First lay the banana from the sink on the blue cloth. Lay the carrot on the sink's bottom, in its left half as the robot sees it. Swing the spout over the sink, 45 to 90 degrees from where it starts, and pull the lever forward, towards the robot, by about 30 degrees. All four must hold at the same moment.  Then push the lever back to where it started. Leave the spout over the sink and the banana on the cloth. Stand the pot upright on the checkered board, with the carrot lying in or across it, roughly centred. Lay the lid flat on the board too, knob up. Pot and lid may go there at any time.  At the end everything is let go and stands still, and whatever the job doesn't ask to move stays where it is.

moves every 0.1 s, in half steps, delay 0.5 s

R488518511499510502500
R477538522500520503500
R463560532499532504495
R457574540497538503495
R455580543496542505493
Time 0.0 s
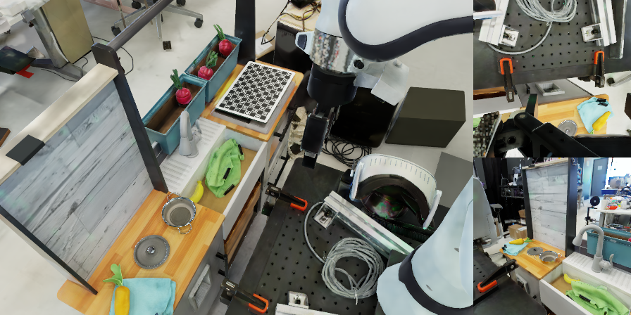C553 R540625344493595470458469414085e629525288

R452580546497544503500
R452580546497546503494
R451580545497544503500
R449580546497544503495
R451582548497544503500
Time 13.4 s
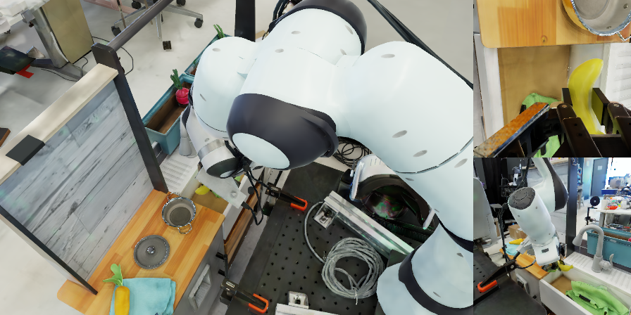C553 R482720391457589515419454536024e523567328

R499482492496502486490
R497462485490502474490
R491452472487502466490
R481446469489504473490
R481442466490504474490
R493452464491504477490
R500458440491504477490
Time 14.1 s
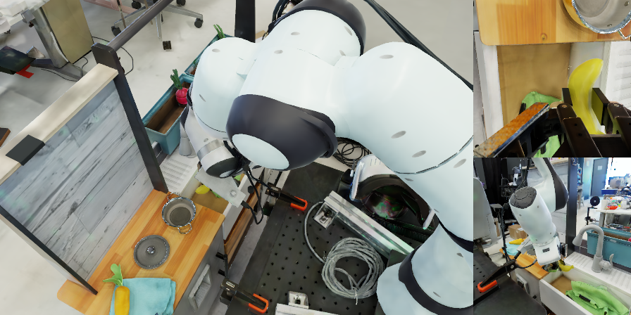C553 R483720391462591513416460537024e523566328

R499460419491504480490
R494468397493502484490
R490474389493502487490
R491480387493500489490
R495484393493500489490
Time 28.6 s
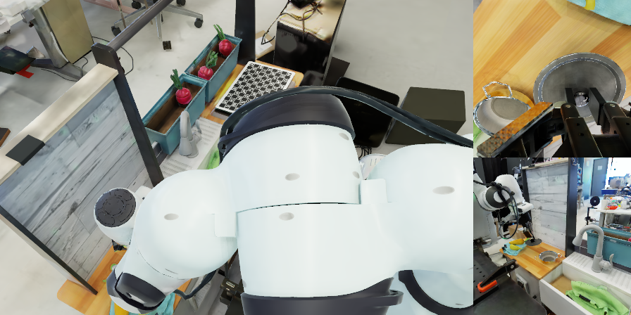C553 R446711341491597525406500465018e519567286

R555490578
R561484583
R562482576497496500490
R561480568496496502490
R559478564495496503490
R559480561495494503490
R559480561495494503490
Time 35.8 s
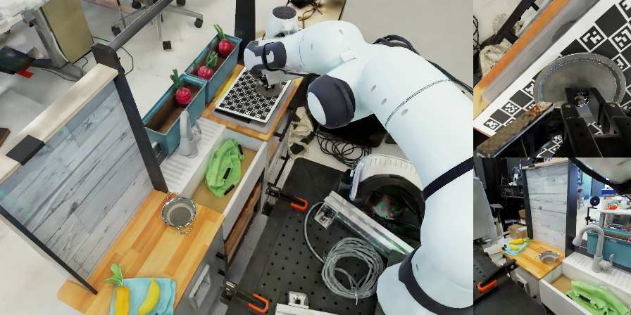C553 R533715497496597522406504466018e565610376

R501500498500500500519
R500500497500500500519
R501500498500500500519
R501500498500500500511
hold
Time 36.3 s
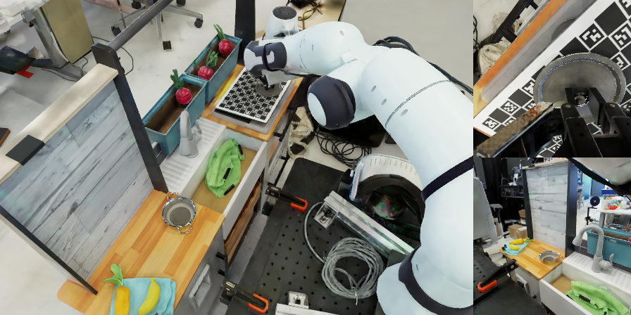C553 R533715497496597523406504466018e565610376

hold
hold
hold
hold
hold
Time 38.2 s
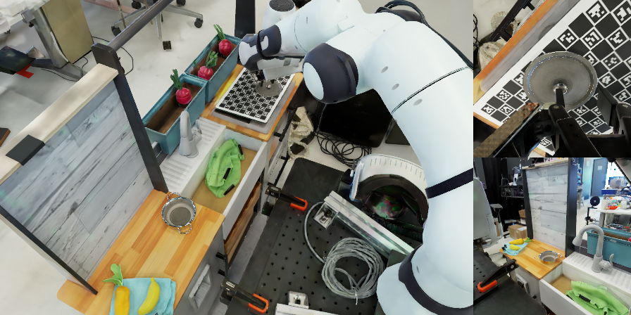C553 R528706488496597522407504464037e559590374

R470482401492504504500
R470482404493504502500
R472482405495506503500
R471484406495506503500
R471484406495506503500
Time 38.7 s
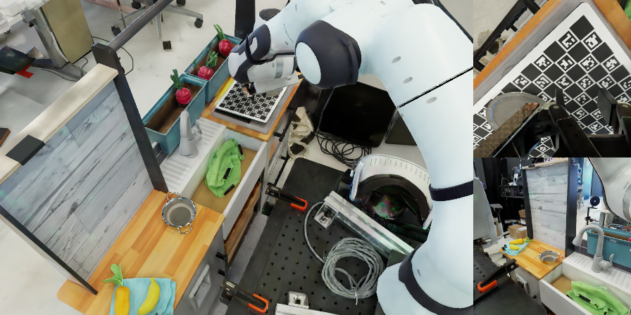C553 R520707470495598518407502462037e553577368

R469484408495508503500
R470484411495508503500
R468484412495508503500
R468484412493508505500
R469484415493508505500
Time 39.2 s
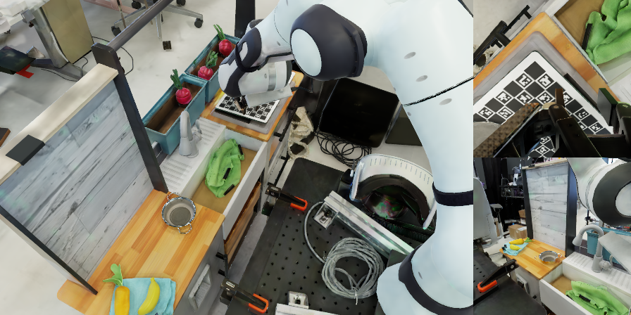C553 R513706453493599514408500460037e549568362

R467484417493508502500
R469484418493508502500
R466482418495508503500
R466484418495508503500
R466484418493508505500
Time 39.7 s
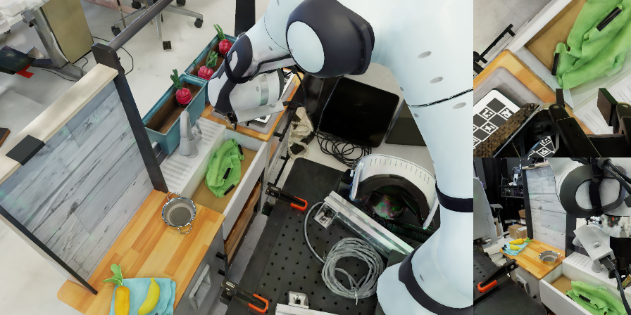C553 R505706436492599510409497459037e546562356

R466484421493508505500
R466482421493508505512
R465482423493508502512
R465480423495510503509
R464480421496510502500
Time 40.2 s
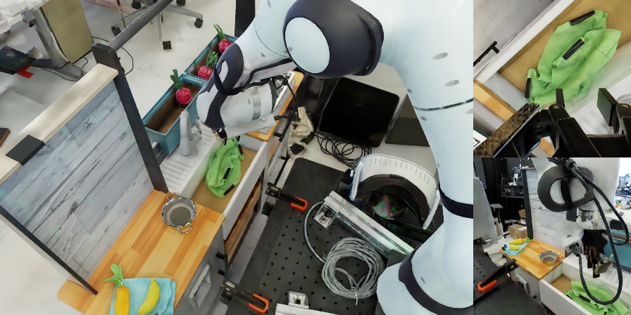C553 R498706419491599506409495458037e543557351

R464480421496510502500
R462480423496510502500
R461478424497510503500
R463476426497510503500
R463474426496510502500
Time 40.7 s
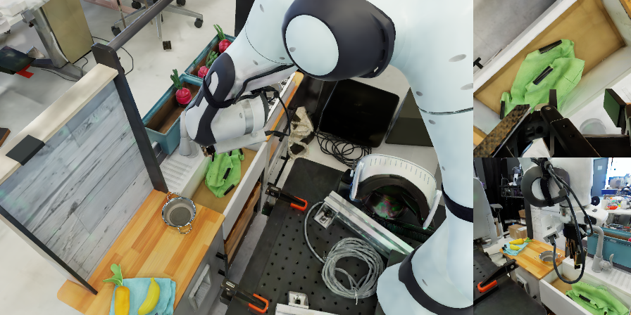C553 R490705403490599502410492458049e541553345

R463472426495510503500
R461474427495508503500
R460478426492508504500
R466504444492508504500
R470528458493510502500
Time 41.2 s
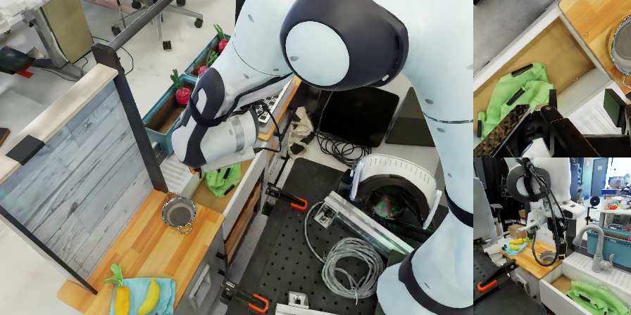C553 R483703387490599500410491457049e539550338

R482558488496510502500
R487582510496510502500
R489570520499510502500
R483574527497510503500
R478568531497508503500
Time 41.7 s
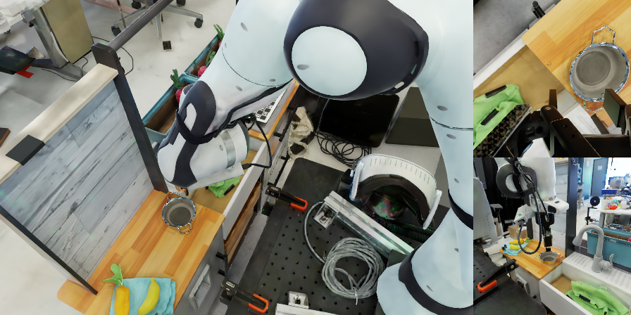C553 R476701372488599495411487457049e537549333

R474558528499508504500
R473556527499506504500
R474552523499506504500
R474546520499506504500
R475542521499506504500
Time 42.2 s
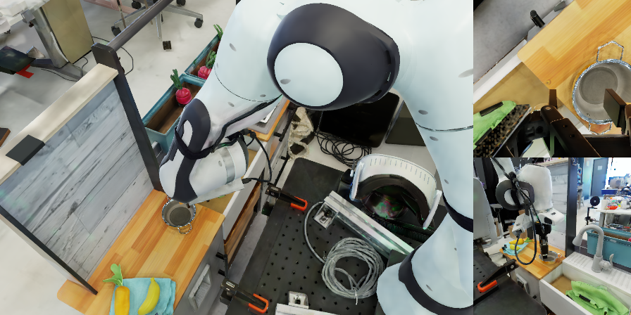C553 R477712370489599495410488458049e533555336

R478534521497506503500
R480530522497508503500
R480528522497508503500
R480530522499508504500
R479530519499506504500
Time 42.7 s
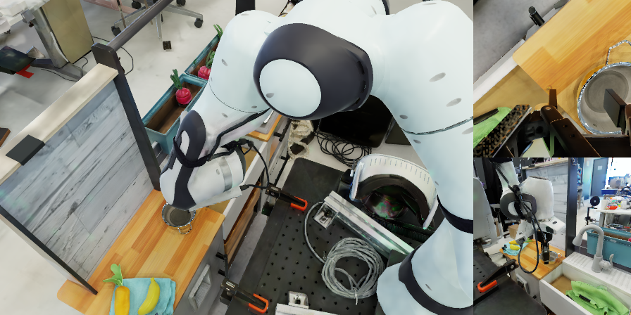C553 R476720370489599495410488458049e531561338

R482526519499506504500
R484520520497506503500
R484516520497506503500
R482512522497506503500
R484510520497506503500
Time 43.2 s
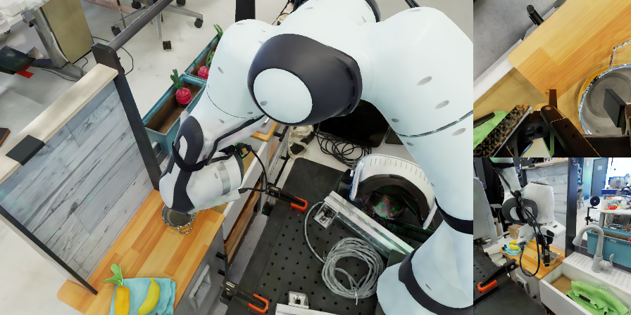C553 R475723371489599495410488458049e530564339

R485510519497506503500
R489510517497506503500
R492508509
R496506502
hold
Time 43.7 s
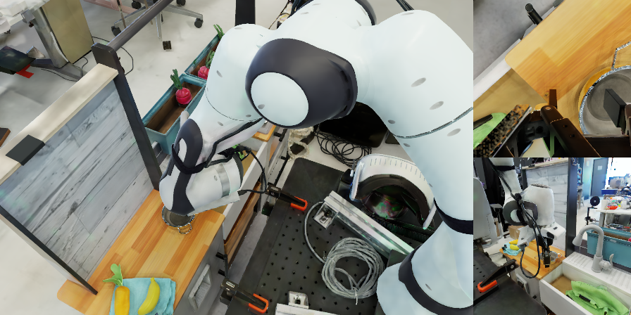C553 R474725371489599495410488459049e529566340

R498498496
R500496497
R501496498
R503496500
R504496498
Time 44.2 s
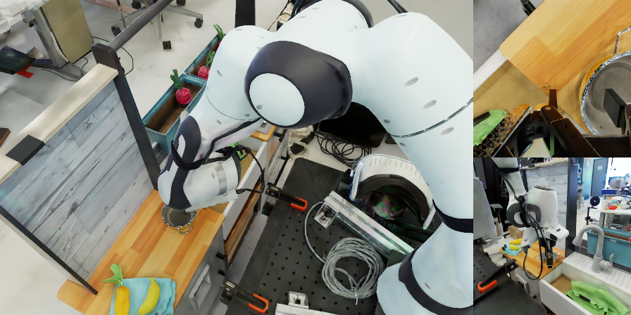C553 R473726373487599495409486461049e529568341

R504496498
R504496498
R504496498
R504496498
R504496498500500500460
R504496498500500500460
R504496498500500500460
R504496498501500498464
R504496498501500498473
R503498500501500498482
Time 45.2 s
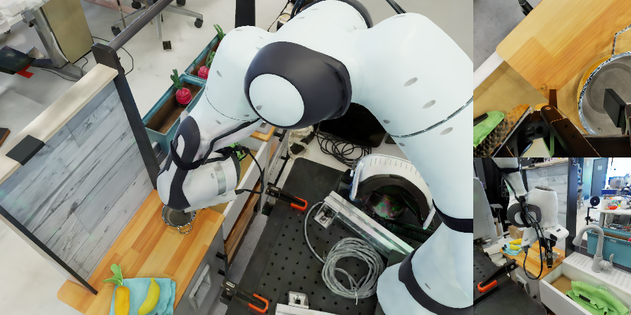C553 R472726373487599494409486461046e529568341

R503498500500500500491
R502498501500500500493
R502498501500500500493
R499498502500500500493
hold
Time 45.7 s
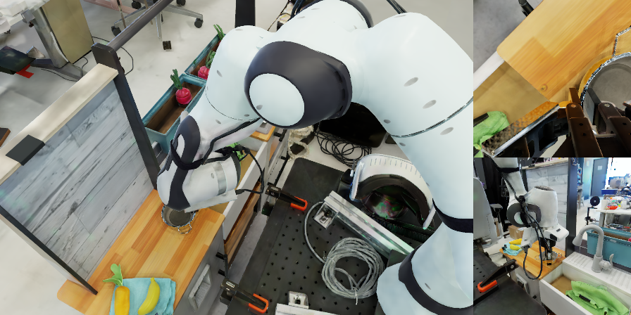C553 R473726373487599494409486461008e529568341

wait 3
R502482501
R502462501
R502440501
R503424500
R503424497
R505428494
R506452492
R508474494
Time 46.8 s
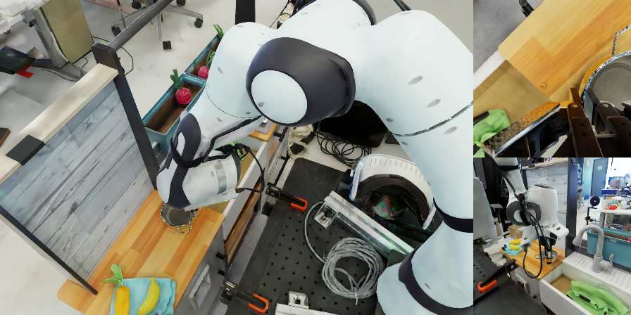C553 R472723373487599494409485461007e530565340

R507490495
R507500498
hold
hold
R496500502
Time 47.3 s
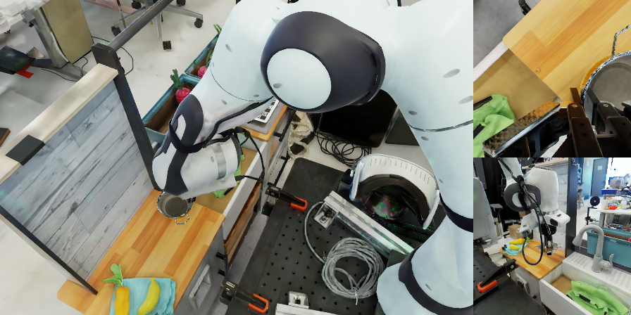C553 R472711373486599494410485460007e533557337

R495500503
R495500503
R496500505
R496500505
R496500505
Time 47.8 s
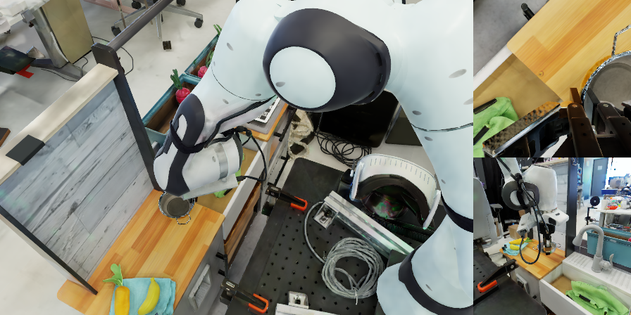C553 R473711373487599494409486462007e533555336

R496500502
R496500502
R512496520
R530490540
R547484559
R561480568
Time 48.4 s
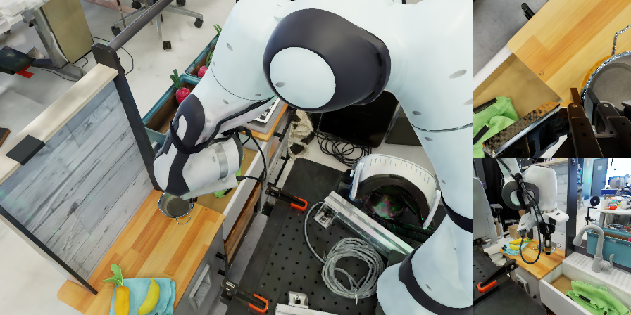C553 R473711373487599494409486461007e534555336

R568478571498496499493
R572476567
R569478564497494497493
R566480561496494499493
R562484563497494500493
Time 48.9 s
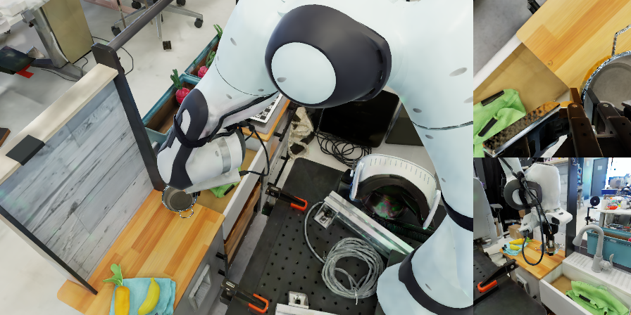C553 R477709380487599496408486463007e536555339

R557488567497494500493
R553490571
R547492575497496500493
R545494578
R542498581497494500493
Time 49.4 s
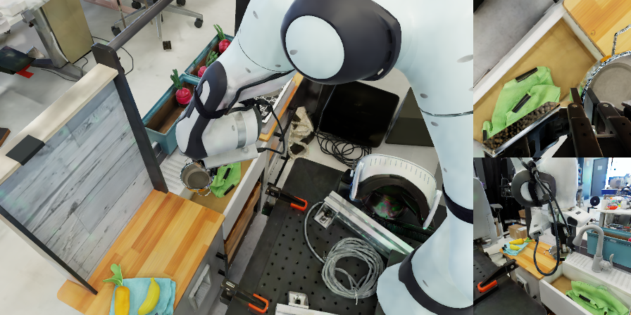C553 R489706395488599496408488463007e541553344

R541502583497494500493
R540506584497494500493
R539512586497494500493
R537516587497494500493
R536518589497494500493
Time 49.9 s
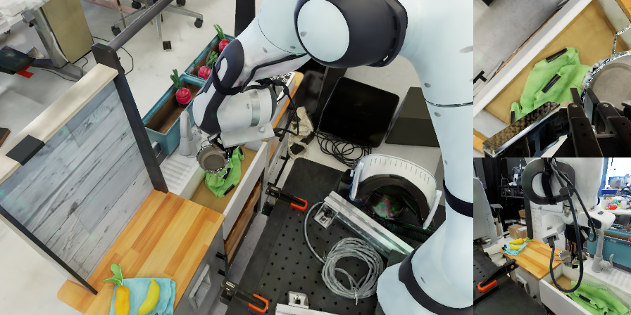C553 R499703409489599496408489463007e547552350

R535518590
R534518592
R532518593
R532520593
R532520593
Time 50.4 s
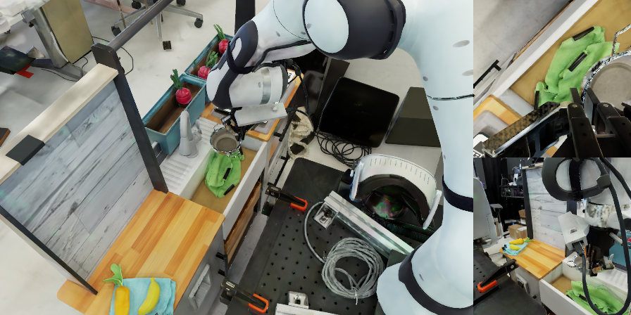C553 R508701425491599496408490463007e551555355

R534522595
R534522595
R533522596
R533522596
R531522598499494502493
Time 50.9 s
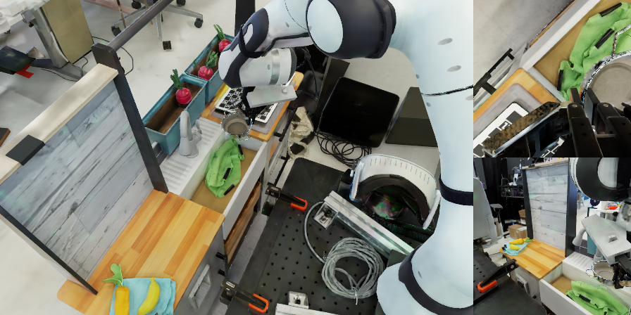C553 R516700441491599495408490463007e554560361

R531524598
R531526598
R530528596
R519528572
R515540564
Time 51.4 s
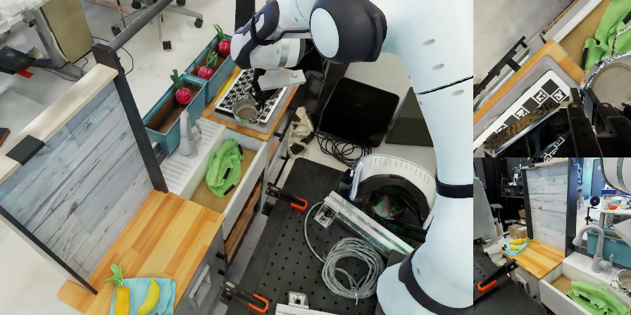C553 R524700457492600495408490463007e558568368

R511548556499494502493
R510552552
R506556541
R502556530
R498554519
